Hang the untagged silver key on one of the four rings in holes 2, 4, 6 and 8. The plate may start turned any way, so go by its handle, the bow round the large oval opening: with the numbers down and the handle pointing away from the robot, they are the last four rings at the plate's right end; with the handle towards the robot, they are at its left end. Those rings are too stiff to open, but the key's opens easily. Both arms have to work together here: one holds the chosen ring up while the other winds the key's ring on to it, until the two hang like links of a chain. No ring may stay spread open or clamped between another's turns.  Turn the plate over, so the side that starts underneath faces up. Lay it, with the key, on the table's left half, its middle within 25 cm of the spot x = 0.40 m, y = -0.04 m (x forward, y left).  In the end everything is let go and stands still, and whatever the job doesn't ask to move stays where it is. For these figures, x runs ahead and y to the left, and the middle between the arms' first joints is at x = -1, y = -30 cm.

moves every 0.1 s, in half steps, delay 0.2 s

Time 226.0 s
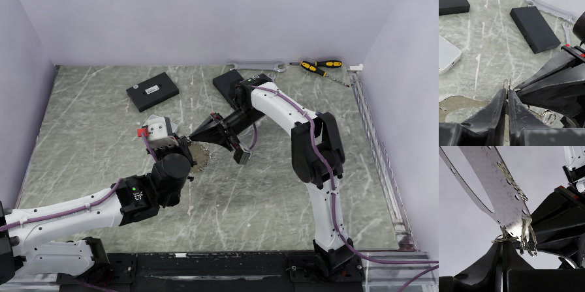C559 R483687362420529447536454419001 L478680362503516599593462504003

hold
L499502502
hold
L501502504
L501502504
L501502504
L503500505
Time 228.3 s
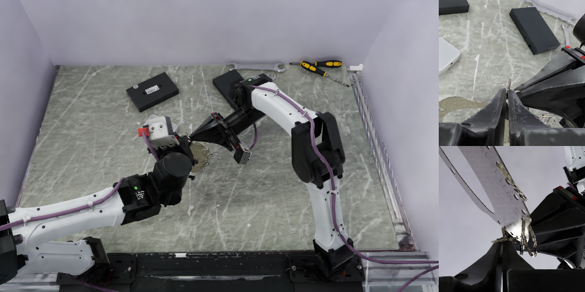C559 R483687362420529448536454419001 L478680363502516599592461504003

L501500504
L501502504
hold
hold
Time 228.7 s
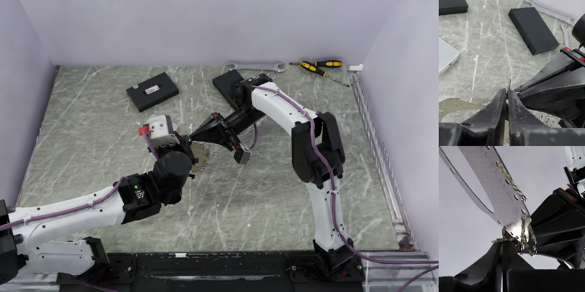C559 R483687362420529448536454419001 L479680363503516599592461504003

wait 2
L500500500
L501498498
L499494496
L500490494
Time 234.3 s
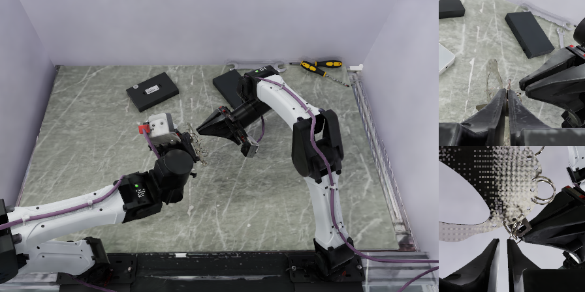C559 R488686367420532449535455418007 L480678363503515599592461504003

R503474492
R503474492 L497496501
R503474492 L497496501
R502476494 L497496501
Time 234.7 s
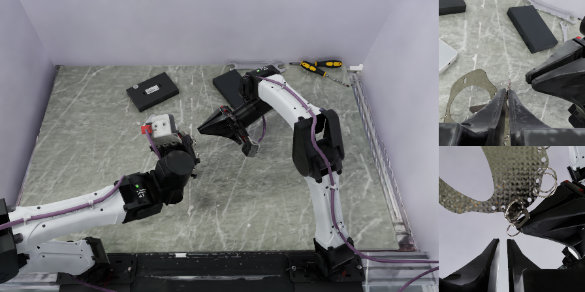C559 R489686367420532449534455418007 L480679362503516599593463503003

R502476494 L497496501
R503478492493502502500 L497496501
R503482492491502501500 L497496501
R503484492489502501500 L497496501
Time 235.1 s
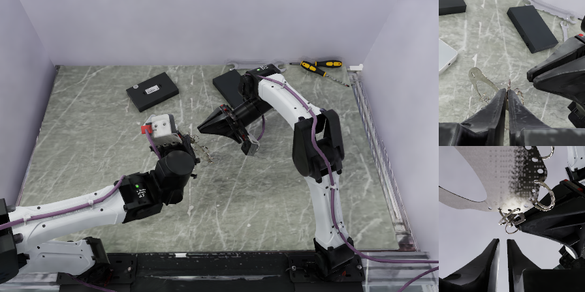C559 R489685367420532450536458417007 L480679362503516599593463503003

R503486491490502499500 L497496501
R505488491490500499500 L497494501
R505490491491500497500 L499494502
R505492491491500497500 L500494500
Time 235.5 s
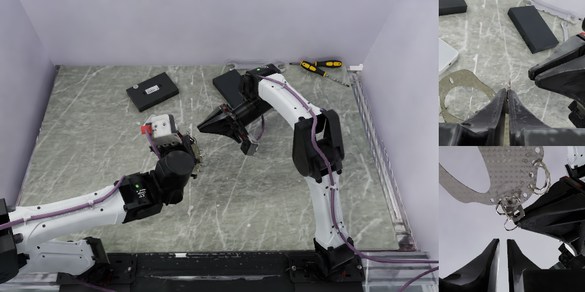C559 R489684367419531450536458417007 L479679363503516599593463503003

R505494491491500495500 L500496500
R505494491491500495500
R505496491491500495500
R505498491491500495500
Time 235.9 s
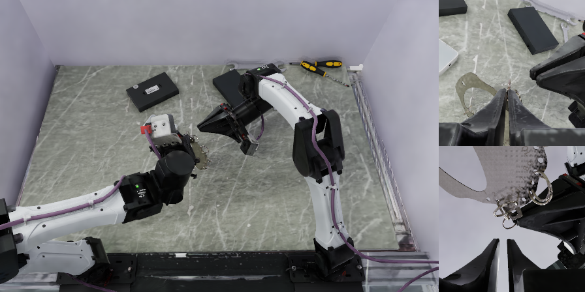C559 R489684367419530450536459416007 L479679363503516599593463504003

R504500493491500495500
R504502493489500494500
R503502492489500494500
R503502492489500494500
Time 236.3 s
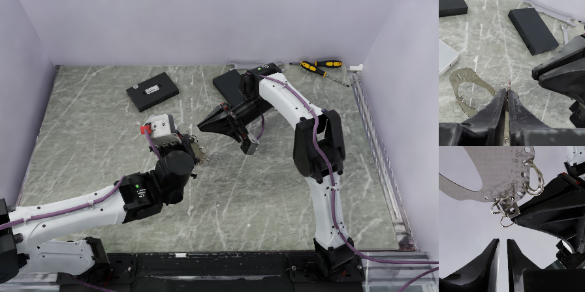C559 R489683367419530450536459416007 L479679363502516599593463504003

R503502492489500494500
R503502491489500494500
R503502492489500494500
R503502492489500494500
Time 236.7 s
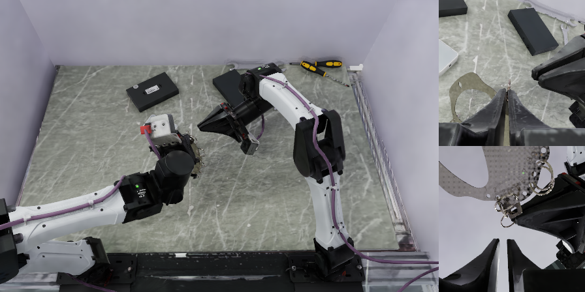C559 R489683367419530450536459416007 L479679363502516599593463504003

R503502492489500494500
R503502492489500494500
R503500492489500494500
R503500492491500495500
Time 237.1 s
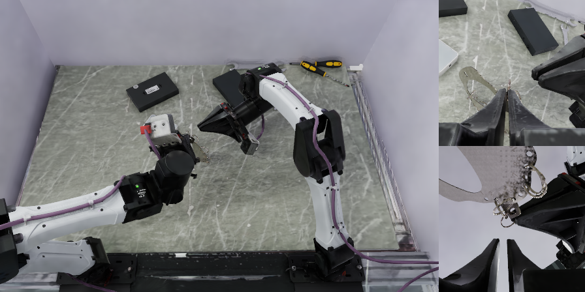C559 R489683367419530450536459416007 L479679363502516599593463504003

R503500492491500495500
R503502491491500495500
R503500492491498495500
R503498492493498496500
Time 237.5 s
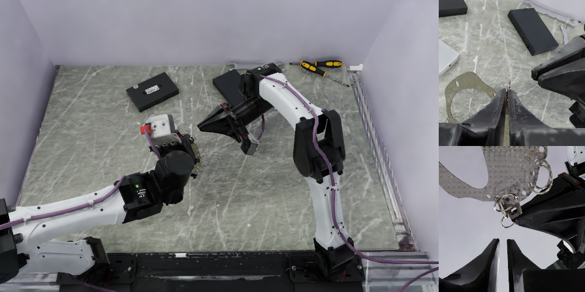C559 R489683367419530450535458416007 L479679363502516599593463504003

R503496492494498498500
R503496492494498498500
R503496492494498498500
R503496492495498496500
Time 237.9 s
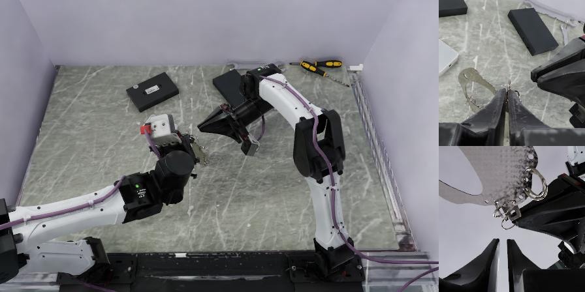C559 R489684367419530450535457417007 L479679363502516599593462504003

R504496495495500496500
R504496495493500496500
R504496495493500496500
R503496492493500496500
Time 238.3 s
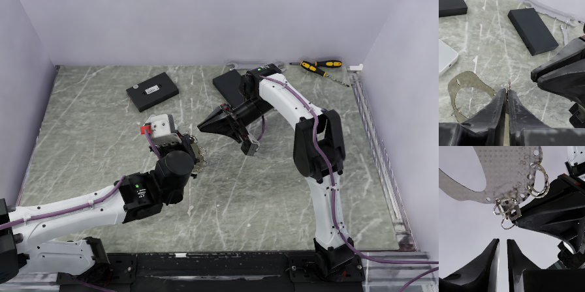C559 R489684367419530450535457417007 L479679363502516599593462504003

R503496492493500496500
R504498493493500496500
R504498493493500496500
R504498493493500496500
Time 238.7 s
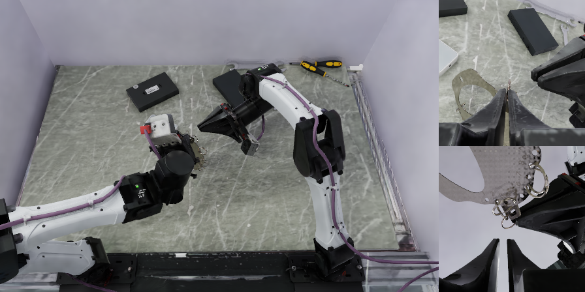C559 R489683367419530450535458417007 L479679363502516599593462504003

R503498492493500496500
R503498492493500496500
R503498492493500496500
R504498493493500496500
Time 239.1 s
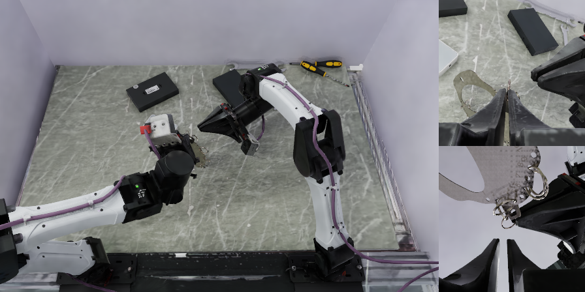C559 R489683367419530450535458417007 L479679363502516599593462504003

R504498493493500496500
R504498493493500496500
R503498492492500497500
R503498492492500497500
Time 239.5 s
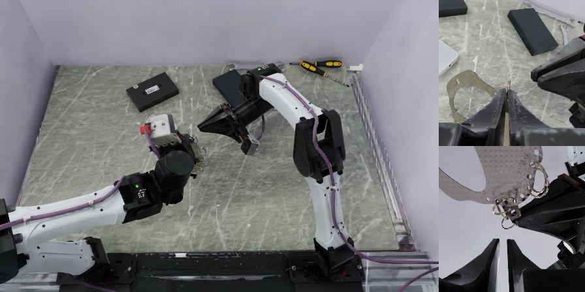C559 R489683367419530450535458417007 L479679363502516599593462504003

R502498494491500497500
R504500495491500497500
R504500495491500497500
R502500494491500497500
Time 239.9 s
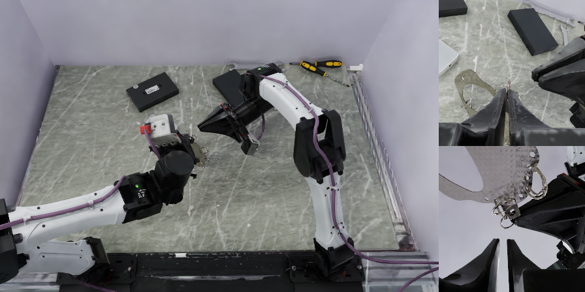C559 R489683367419530450536458416007 L479679363502516599593462504003

R502500494491500497500
R502500494491500497500
R504500495491500497500
R502500494491500497500
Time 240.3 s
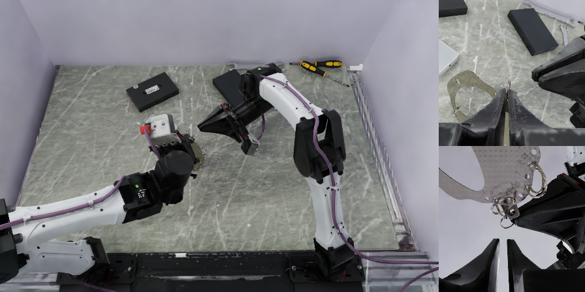C559 R489683367419530450536458416007 L479679363502516599593462504003

R502500494491500497500
R502500494491500497500
R502500494491500497500
R502500494491500497500
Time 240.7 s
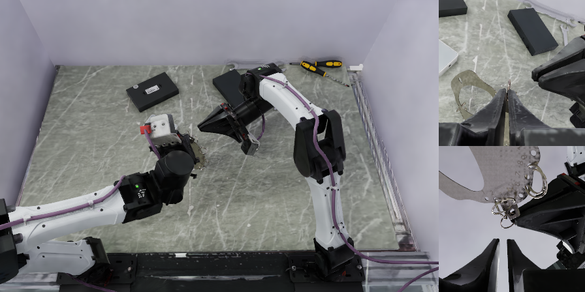C559 R489683367419530450536458416007 L479679363502516599593462504003

R502500494491500497500
R504500495491500497500
R504500495491500497500
R502500494491500497500
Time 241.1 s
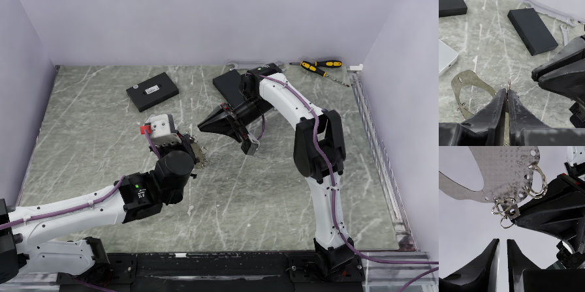C559 R489683367419530450536458416007 L479679363502516599593462504003

R502500494491500495500
R502500494489500494500
R502500494489500494500
R502500494489500494500
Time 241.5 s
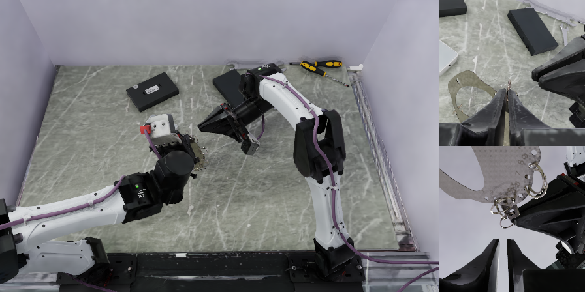C559 R489683367419530450536459416007 L479679363502516599593462504003

R504500495489500494500
R504498493489500494500
R504498493489500494500
R503498492489500494500
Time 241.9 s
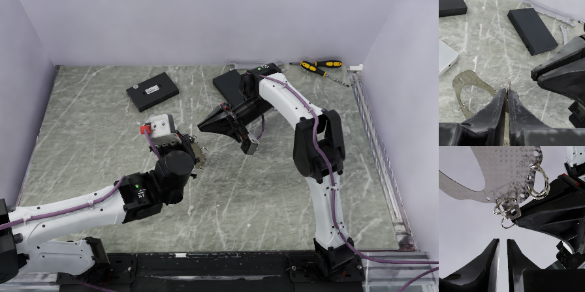C559 R489683367419530450536459416007 L479679363502516599593462504003

R503498491489500494500
R505498491489500494500
R505498491489500494500
R505498491489500494500
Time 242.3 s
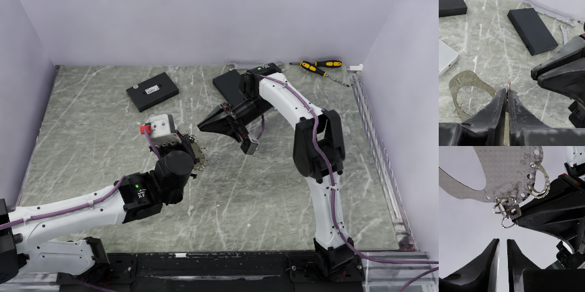C559 R489683367419530450536459416007 L479679363502516599593462504003

R503498491489500494500
R505498491489500494500
R505498491489500494500
R505498491491500497500
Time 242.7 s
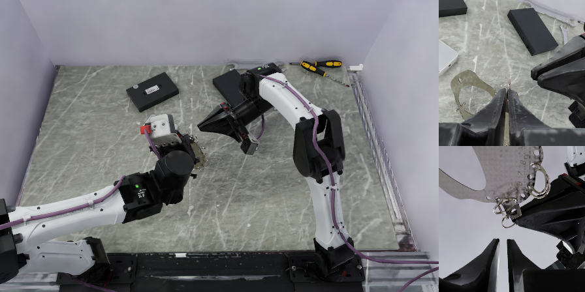C559 R489683367419530450536459416007 L479679363502516599593462504003

R503498491491500497500
R503498491491500497500
R503498491491500497500
R505498491491500497500
R518496504499504496500 L484494503490508509498
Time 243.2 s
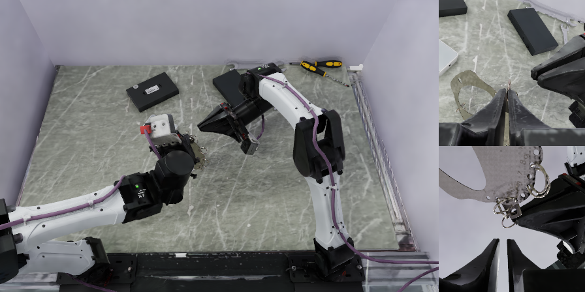C559 R489683368419530450536459416007 L479679363502516599593462504003

R533494515506508494500 L468488506484516518498
R544492525515510492500 L451482509477524526498
R552488532525512494500 L447474507473528529498
R552480532536512493500 L448484504472534533498
R549478529542510495500 L447500501468538538498
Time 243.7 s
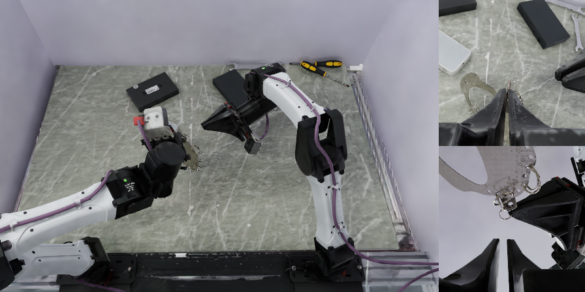C559 R492684370418532453532458415007 L473678364505523597595468503003

R544480532548510495500 L444516498466540539498
R542486537553510494500 L444516498468540538498
R540492543557508494500 L447514495473540531498
R536492550565508496500 L449512495476538528498
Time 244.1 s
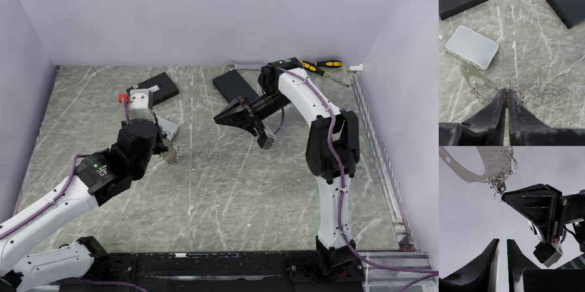C559 R500682373417538460525461411007 L461678366510539592598483496003

R534492556568508498500 L449510495480536523498
R534490556573508497500 L450508498485534520498
R533488558575508498500 L452508499490530516498
R533488560575508496500 L451508500494528513498
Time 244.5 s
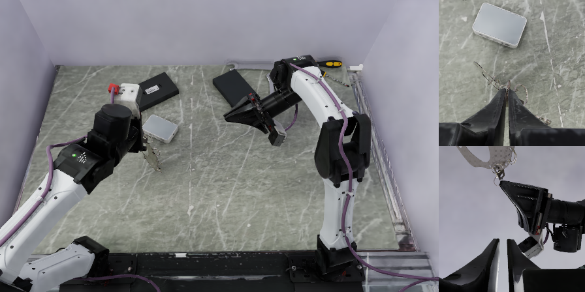C559 R506681374417545467519468407007 L450682367514554583599494487003

R530488561575506496500 L451510500497524508498
R528488560573506495500 L451516500500522506498
R517490556566504497500 L450522498497516503498
R510490552559502499500 L449526495492514504498
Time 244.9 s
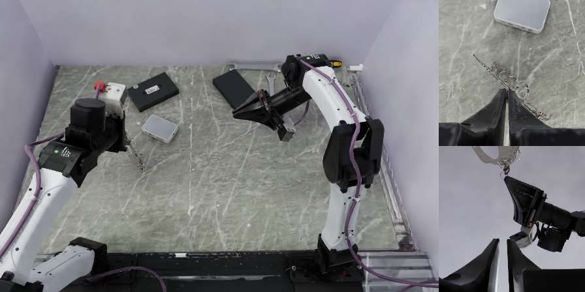C559 R512680377418552477515480403007 L438685367515559579598499482003

R502490549554500501500 L448526497491510503498
R500490549552500503500 L446530497491510503498
R499490546550500502500 L448538497488508504498
R499490546549500504500 L450544498486508504498
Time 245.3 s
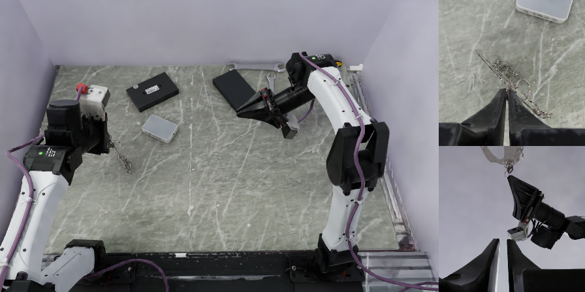C559 R513680377419555481513485402007 L427688366514562577598499483003

R498486544547500503500 L473538499489510502498
R498488544542500506500 L478542497487510500498
R495492540536498506500 L482542496487510500498
R494498538528498505500 L480542497488508498498
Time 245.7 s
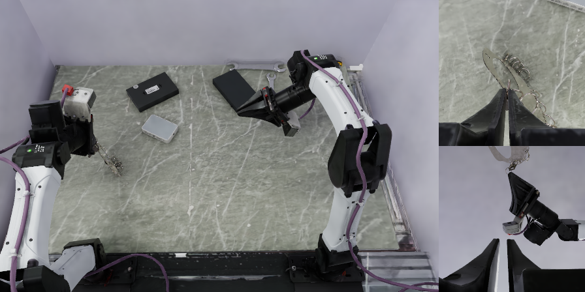C559 R514679378419557485513492401007 L418691366511566575599501485003

R494500532524498504500 L482540498490506499498
R493500527518500504500 L489536496490508499498
R494500523514500503500 L492532497492508499498
R496500520509500503500 L494530500494508498498
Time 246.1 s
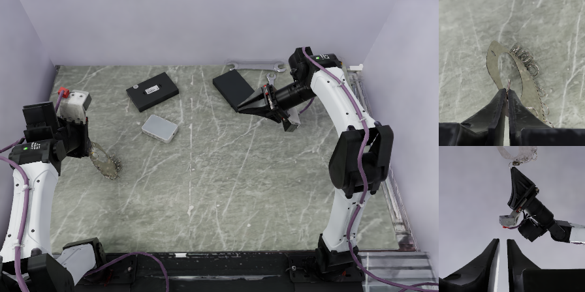C559 R514678380419557489514501401007 L414695365510569572599501485003

R496500513506500502500 L494530500492506497498
R497502508 L500526500495506496498
R498502506 L499524502495506496498
L497526501495506496498
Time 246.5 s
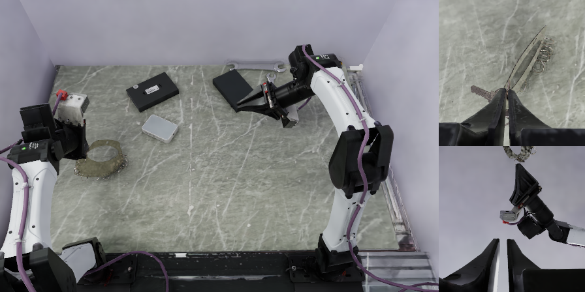C559 R514678383418557492514506401007 L412697365510570570599501485003

L499524502497506497498
L501522503497506497498
L507516504499508497498
R499496497 L506512506499508497498
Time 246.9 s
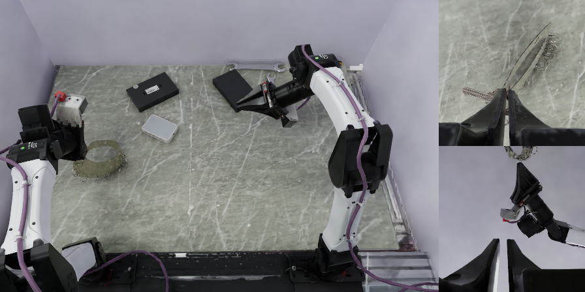C559 R514679383418557493514507401007 L411699364509572569599501486003

R499496497 L506512506499508497498
L506510506499506497498
L506508506499506497498
L504504506
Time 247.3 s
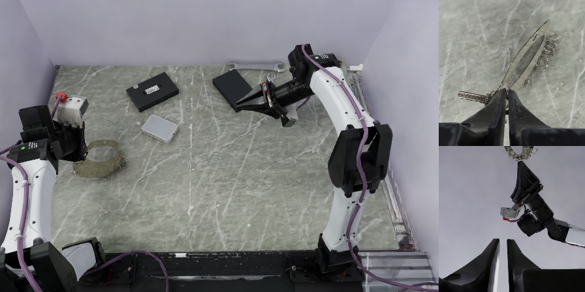C559 R513678384418557493514507401007 L411700364510572568599500485003

L503502503
hold
hold
hold
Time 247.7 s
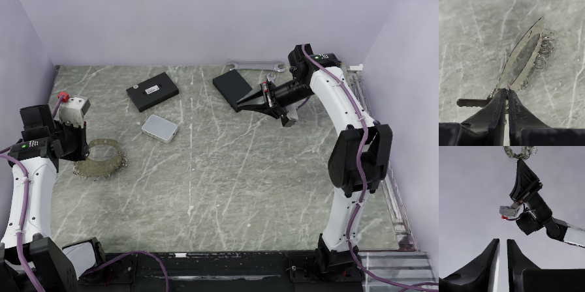C559 R513678384418557493514507401007 L412701365513572568598499482003

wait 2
L480500508500494500498
L461500516498490499498
L445504526496486501498
L440500535497484501498
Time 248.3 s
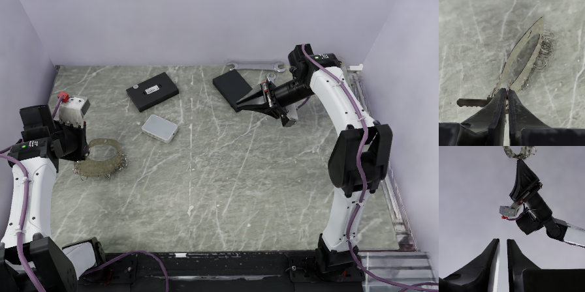C559 R513678384418557493514507401007 L411701365512572568599499483003

L441490543501486504498
L440486547503484505498
L437488550504484508498
L435494550504482508498
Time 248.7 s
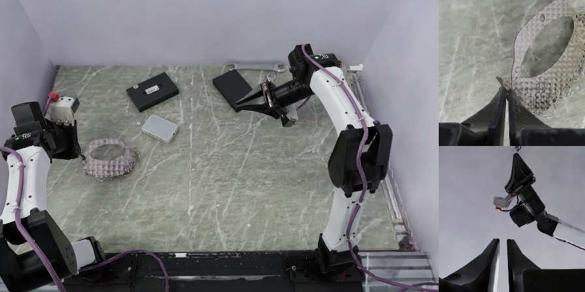C559 R513678384418557493514507401007 L403706367509577564600496491003

L437504549501480509498
L440508547501478509498
L453498539504482508498
L456496536504482508498
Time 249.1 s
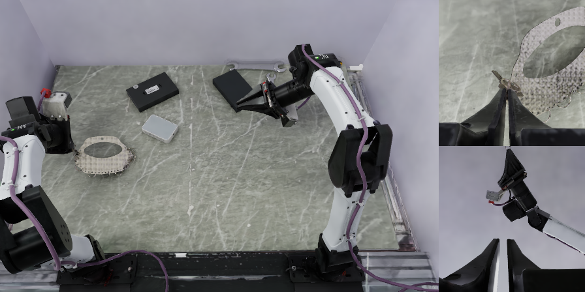C559 R514678383418557493514507401007 L396710372505579561600496497003

L461492533504482508498
L461494535504482508498
L464494530504484508498
L468492527504486508498
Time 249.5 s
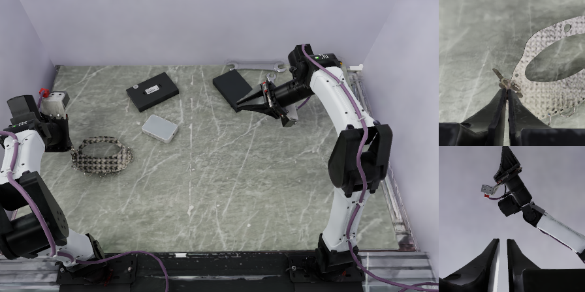C559 R514678383418557493514507401007 L393715375502580560600496501003

L470488526506486506498
L472488526504488506498
L473490525504488506498
L473490523504488506498
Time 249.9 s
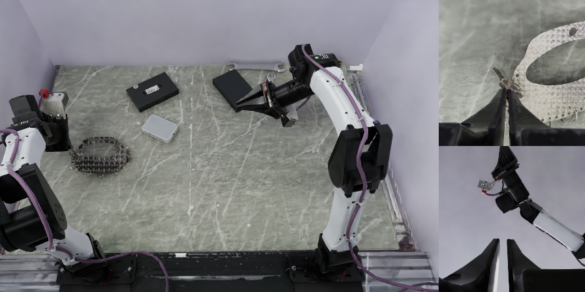C559 R514678383418557493514507401007 L391718377500581559600497504003

L474490521504488506498
L477484520506488506498
L477484518504490506498
L480482514504490506498
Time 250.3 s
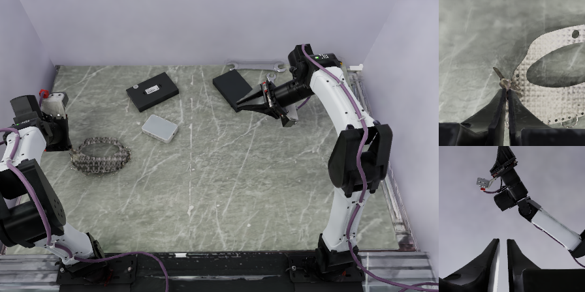C559 R514678383418557493514507401007 L390719378499581558600497506003

L481482513504490506498
L481482513504490506498
L481482513504492506498
L484482511503492505498
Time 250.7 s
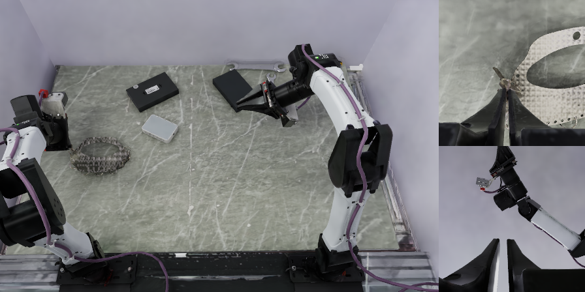C559 R514678383418557493514507401007 L389720378498581558600497507003

L488484511503494503498
L494490506
L497498501
L501502498
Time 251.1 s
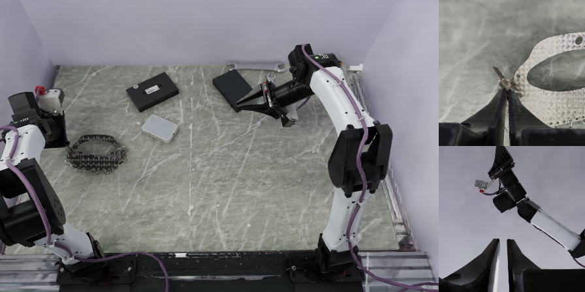C559 R513678383418557493514507401007 L387717380494580560599499510003

hold
L503508499
L501514496
L501518496
L502520494
L503526492
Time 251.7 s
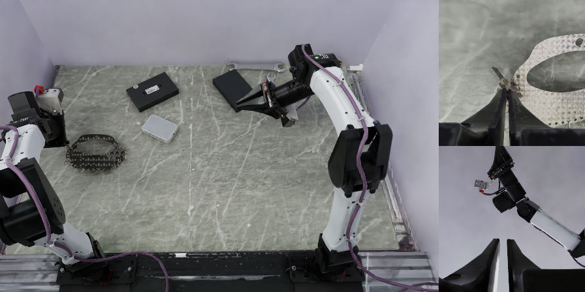C559 R513678383418557493514507401007 L387717380494580560599500511003

L504532489
L507538485
L507536485
L507536485
